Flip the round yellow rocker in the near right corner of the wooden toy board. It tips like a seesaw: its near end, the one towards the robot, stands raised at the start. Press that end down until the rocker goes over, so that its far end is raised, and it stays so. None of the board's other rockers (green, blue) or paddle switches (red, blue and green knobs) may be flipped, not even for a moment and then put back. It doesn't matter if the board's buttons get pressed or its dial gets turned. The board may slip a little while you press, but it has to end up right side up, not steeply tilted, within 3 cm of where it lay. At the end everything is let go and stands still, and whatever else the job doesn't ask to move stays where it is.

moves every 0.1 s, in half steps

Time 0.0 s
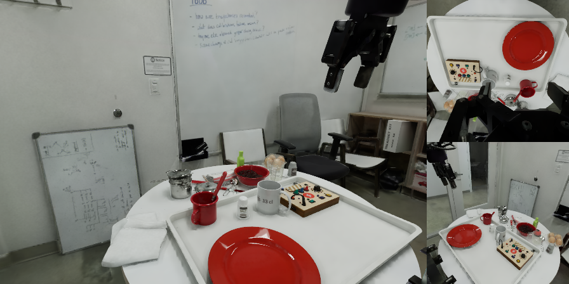C515 R558508345493597523413505451084e644406253

R509512516500500500460
R519524531500502500460
R536546563498504501460
R548562589498504501460
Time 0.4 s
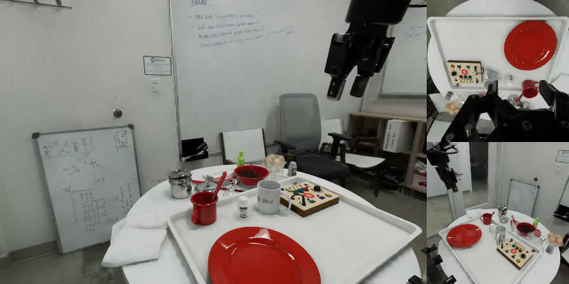C515 R560512349493597523412505453059e641405255

R560580612497502500460
R565590624497502500460
R564598627497502500460
R563600628497502500463
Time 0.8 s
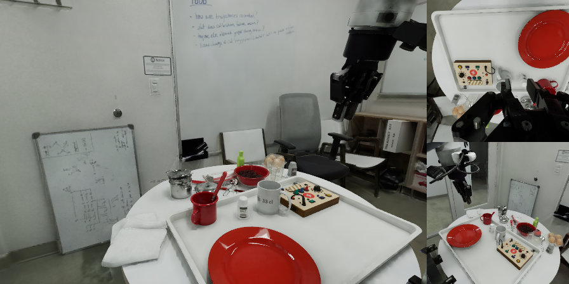C515 R571524365493597522410504456024e633401269

R560602628496502498472
R558600632494502499481
R555602634496502501490
R554604637
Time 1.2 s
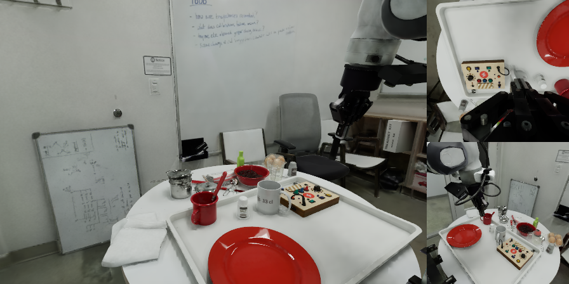C515 R581538381494598520409503459000e625400291

R556608636497500500500
R556612636497500500500
R556614633497502500500
R556618633
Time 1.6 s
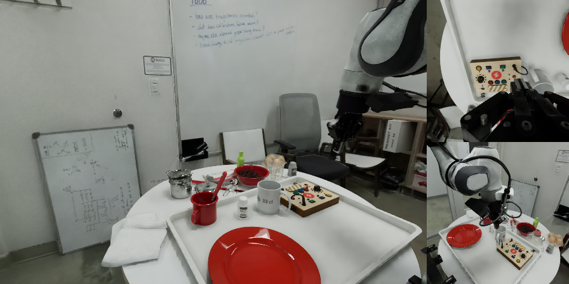C515 R590553397494598518408501462000e622407314

R555620632498502501500
R554624630
R551628627500502500500
R548632622500502500500
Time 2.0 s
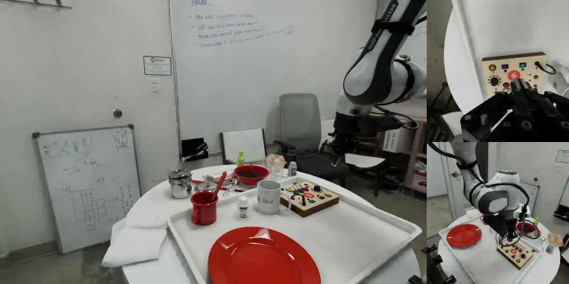C515 R599570413495599516407501464000e622419335

R540630608501502502500
R534624597501502502500
R525608576
R517594562
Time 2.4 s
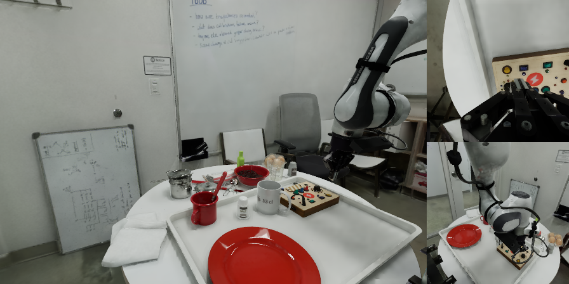C515 R604587423494599515406500467000e623434349

R508570547503500500500
R504552535
R502528529
R504512525
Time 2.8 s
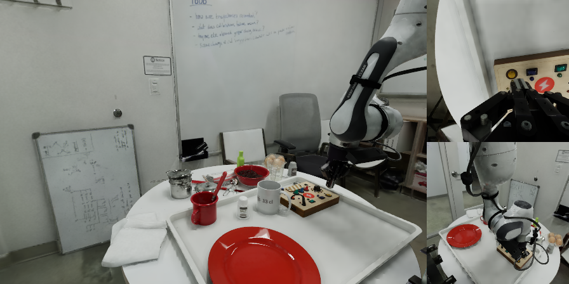C515 R604595425494599514405499467000e623441354

R504502522
R505498519
R505496516
R505498514
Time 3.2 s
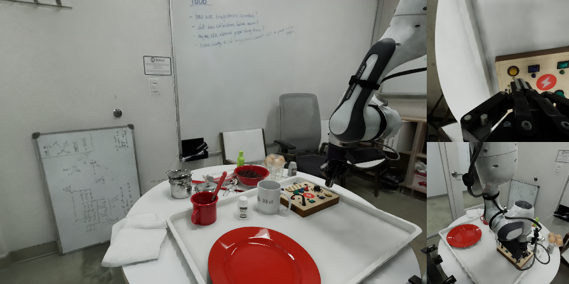C515 R605595427494599515405499467000e623442354

R505500506
R502502503
hold
hold
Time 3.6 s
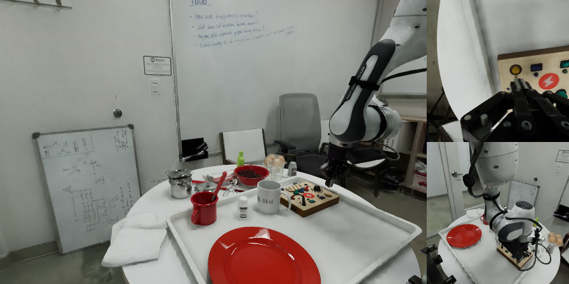C515 R605595428494599516406500467000e623442354

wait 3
R500504497
R502510493
R504510492
R503514490
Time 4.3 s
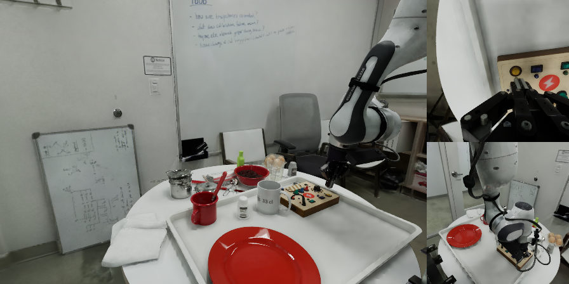C515 R605596428494599516406500467000e623443354

R504516489
R503512490
R503514490
R503514490
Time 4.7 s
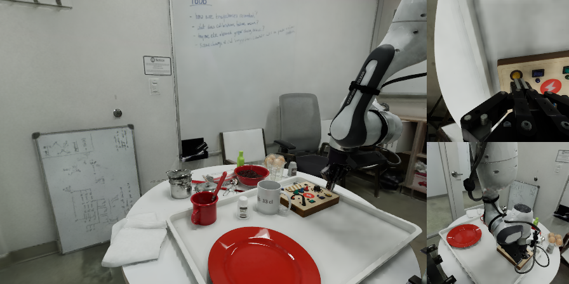C515 R606598427494599516406500467000e623444355

R501512492
R501514494
R501514494
R500512497
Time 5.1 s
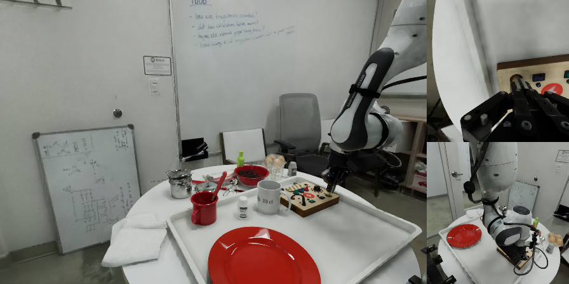C515 R606600426494599516406500467000e623446356

R500514500
R500516500
R501514502
R500516500
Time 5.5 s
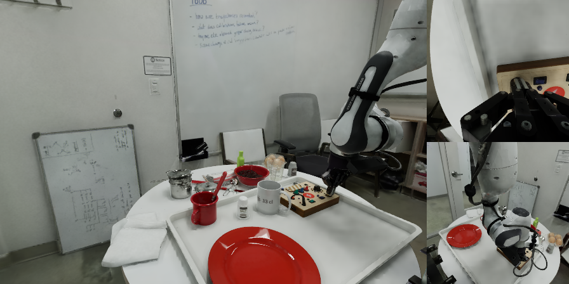C515 R606602425494599516406500467000e623447356

R500518500
R500520500
R500524500
R500522500
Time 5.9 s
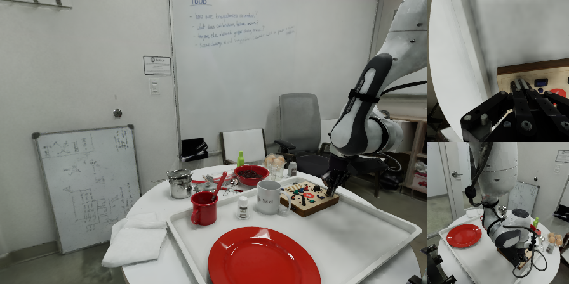C515 R606603425494599516406500467000e623448357

R500500500
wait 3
R500486500
R500470500
R503436485500500500540
R510404467498500501540
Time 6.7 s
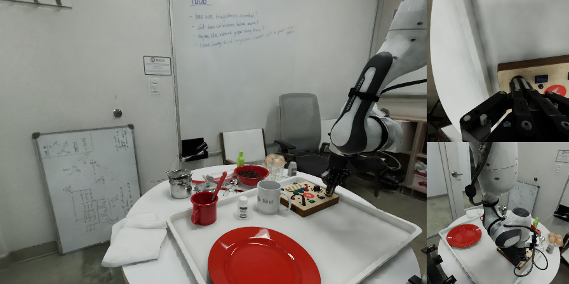C515 R606601427494598517406500467007e623446356

R515384451497500500540
R519374435496500501540
R518392434493500500540
R514414436493500500540
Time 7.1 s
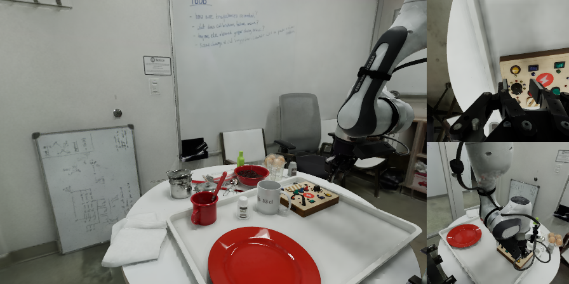C515 R608587424495598519406501467040e624435350

R510444447493498500540
R506466455491498502540
R502482463491498502531
R501486469491500502523
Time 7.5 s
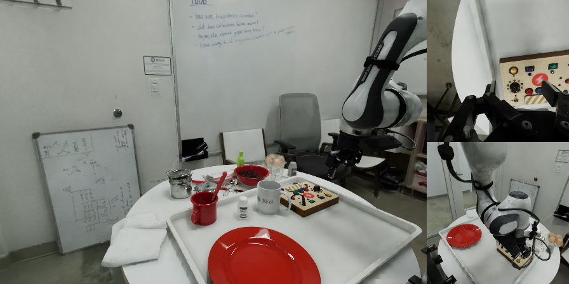C515 R608583421495598519406501466073e625430346

R501488472494500502515
R501486474494500502506
R501486479
R502486486
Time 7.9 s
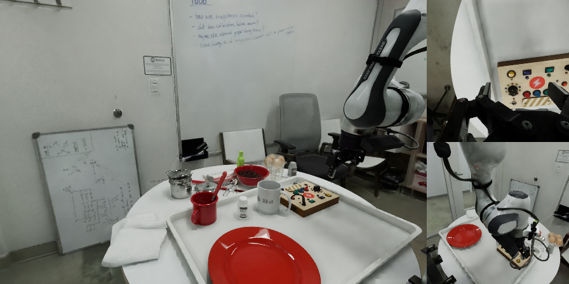C515 R608582419494598517406500467084e626429346

R501490492
R499496496
hold
R498504501
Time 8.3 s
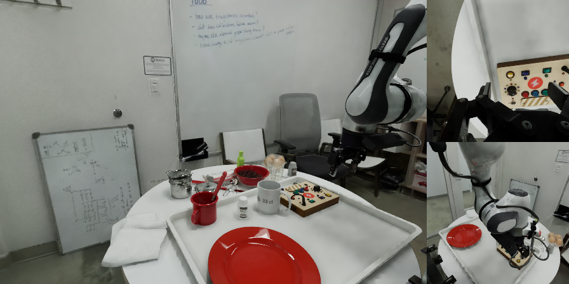C515 R609581417494599516406500466084e627428344

R500504503
R501504504
R501504504
R501504504
R501504504
R501504504
R501504504
R501504504
R501504504
R499504506
R499504506
R499504506
R501504504
R500502503
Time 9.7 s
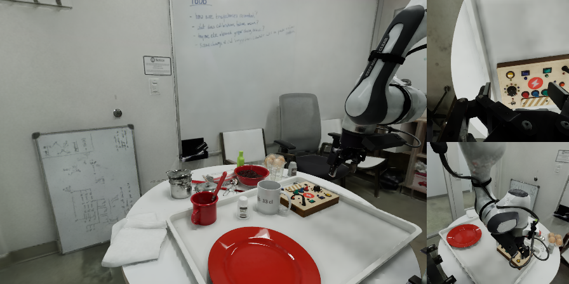C515 R608581418494599516406499466084e627428345

hold
hold
hold
hold
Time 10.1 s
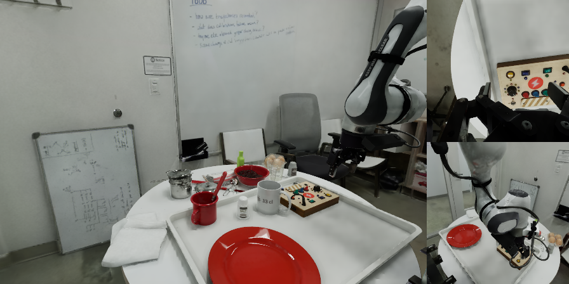C515 R608582418494599516406499466084e627428345

hold
hold
hold
hold
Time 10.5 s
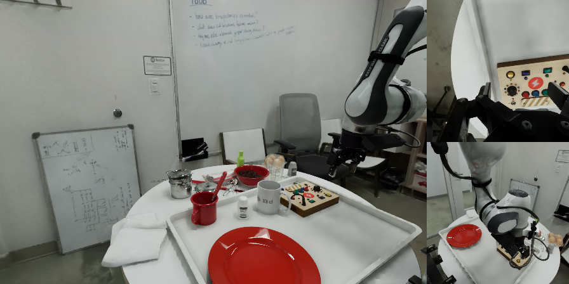C515 R609582418494599516406500466084e627428345

hold
hold
hold
hold
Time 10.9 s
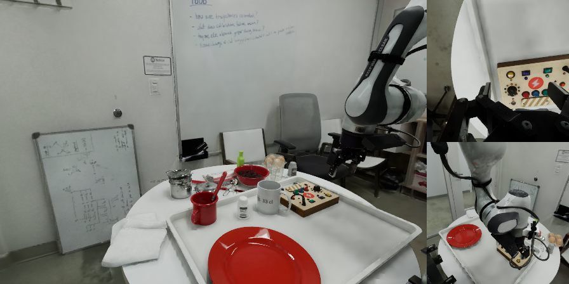C515 R609582418494599516406500466084e627428345

done
